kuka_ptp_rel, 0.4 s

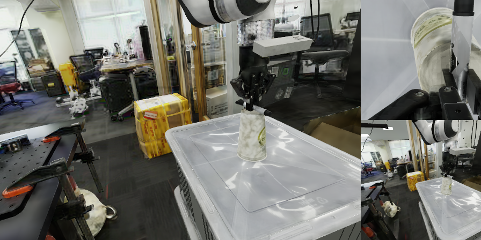R joints -37 62 44 -86 -50 126 -68, 693 -27 161, -1 0 -100, -100 -1 1, 16. Camera 345 -469 361, 26 89 -38, 94 -32 -12

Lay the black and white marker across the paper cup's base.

PTP_REL {A1 0.27, A2 -0.18, A3 -0.39, A4 0.04, A5 0.39, A6 0.19, A7 -0.16}
GRIP(4.8)
